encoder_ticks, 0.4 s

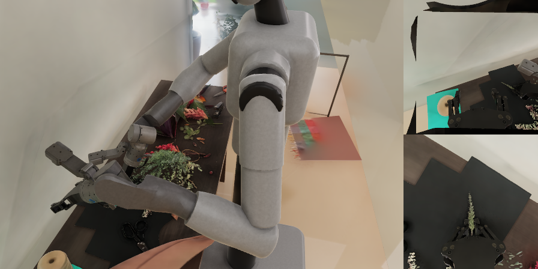R joints 49 0 -87 -57 85 37 -34, 457 112 17, 38 25 -89, 56 -83 0, 14. L joints 9 25 -18 -116 -9 57 -33, 461 322 231, 77 -22 -60, -27 -96 1, 72. Camera -2 744 848, 18 -76 -62, -97 -23 0
2606,2044,1055,1403,3013,2470,1663,14,2145,2331,1839,724,1949,2699,1667,72

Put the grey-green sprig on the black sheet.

2607,2042,1056,1405,3014,2472,1663,11,2145,2331,1839,724,1949,2699,1667,72
